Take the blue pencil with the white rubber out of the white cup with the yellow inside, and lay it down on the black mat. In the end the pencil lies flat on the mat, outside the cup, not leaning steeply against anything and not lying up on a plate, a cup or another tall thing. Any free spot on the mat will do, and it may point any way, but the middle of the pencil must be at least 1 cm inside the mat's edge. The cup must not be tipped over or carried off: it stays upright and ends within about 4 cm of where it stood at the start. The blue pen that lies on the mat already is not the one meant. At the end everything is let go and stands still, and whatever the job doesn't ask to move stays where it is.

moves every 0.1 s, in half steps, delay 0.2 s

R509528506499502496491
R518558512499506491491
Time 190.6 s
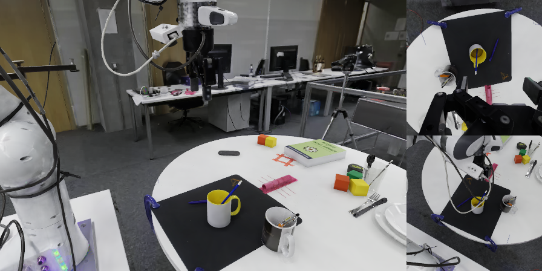C522 R496537402502599511464491593086e380474359

R532604519500510486484
R538640525499514481491
R541662526497516478484
R540668524496516476491
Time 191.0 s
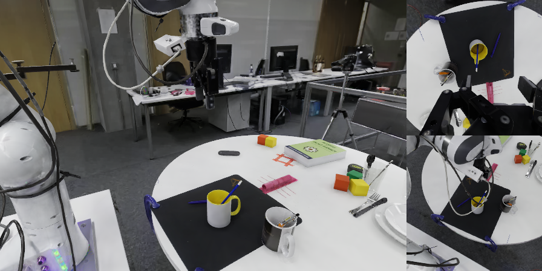C522 R501547405508599512466491594068e382474360

R540668521496516476484
R544664519498516475491
R546662515498516475484
R549660513498518475491
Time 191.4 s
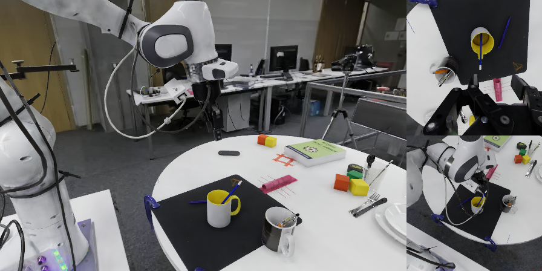C522 R508572411521597510472496596049e390473365

R545642511498516479493
R540624509499514484500
R533592507501510487500
R527566504501508490500
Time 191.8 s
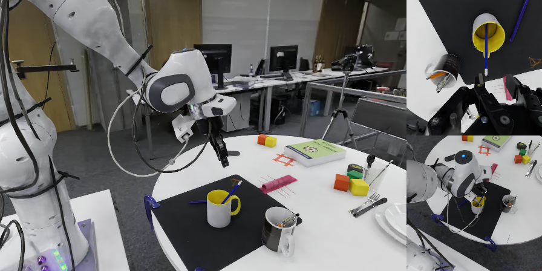C522 R515594413532594507479500598040e403472372

R516536499500504493500
R509512499
R507498500
R506492501
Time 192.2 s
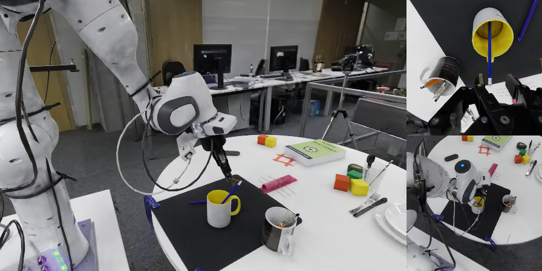C522 R517604413535593506482500598040e413473376

R504492499
R503494498
R502496496
R501496497
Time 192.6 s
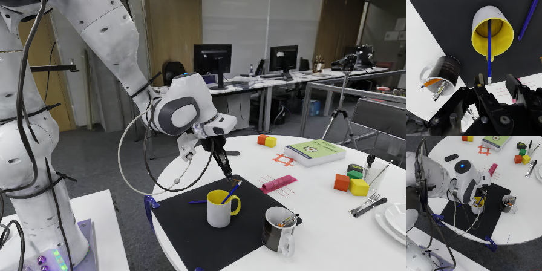C522 R518603414536593506482500598040e413473376

hold
hold
hold
R508518502
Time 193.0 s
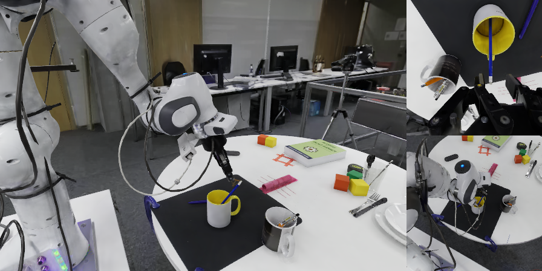C522 R518603413537593506482500598040e414474376

R519536504
R529562507
R538582511501502502500
R540584509
R540580507
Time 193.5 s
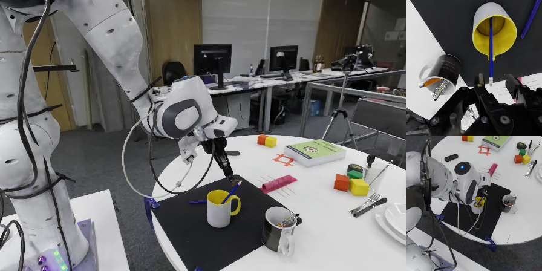C522 R520607414538592506482501598040e419475377

R533560507501502502492
R524542508501500502492
R517526508498500501480
R512516504498500501486
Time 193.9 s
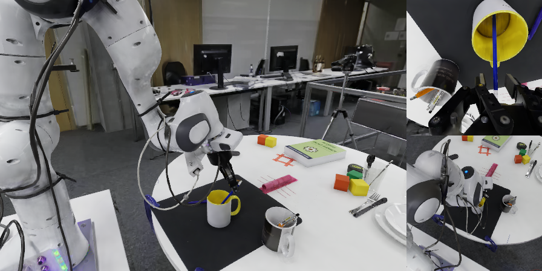C522 R524616414537593507483499599031e428478380

R509510503498500501472
R506508501498500501482
R506506501498500501483
R504506499498500501492
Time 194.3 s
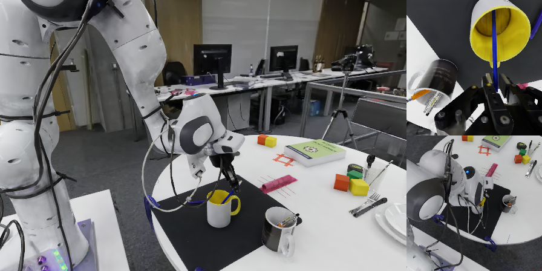C522 R525617415537593507483500599008e431479380

R511488502498500501492
R518472502498500501492
R529438504
R535410503
